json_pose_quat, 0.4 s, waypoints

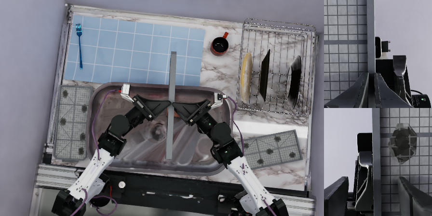R 328 28 328, 67 74 -3, -3 -1 -100, 46. L 333 68 324, 76 -65 -2, 2 -1 100, 7. Camera 148 55 1505, 14 2 -99, 13 -99 0
{"right": {"position": [0.328, 0.028, 0.328], "rotation": [0.652, -0.668, 0.261, -0.245], "gripper": 0.046}, "left": {"position": [0.333, 0.068, 0.324], "rotation": [0.635, 0.648, 0.301, 0.294], "gripper": 0.007}}

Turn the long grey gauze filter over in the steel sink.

{"right": {"position": [0.329, 0.031, 0.325], "rotation": [0.654, -0.668, 0.255, -0.248]}, "left": {"position": [0.331, 0.066, 0.324], "rotation": [0.640, 0.650, 0.292, 0.286], "gripper": 0.000}}
